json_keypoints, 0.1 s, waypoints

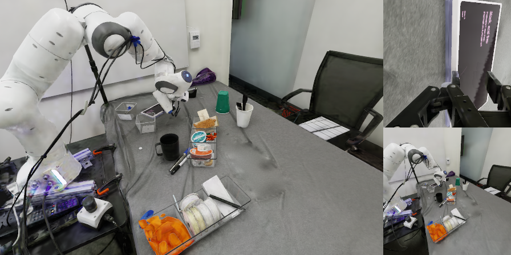R 538 341 44, -25 64 -72, -27 67 69, 36. Camera 247 -725 626, 34 75 -57, 89 -45 -6
{"arm": {"points": [567.9, 264.3, 131.2, 545.0, 322.5, 25.1, 530.2, 360.1, 63.5]}}

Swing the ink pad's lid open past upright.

{"arm": {"points": [569.6, 263.4, 129.0, 546.9, 321.8, 22.9, 532.0, 359.5, 61.6]}}
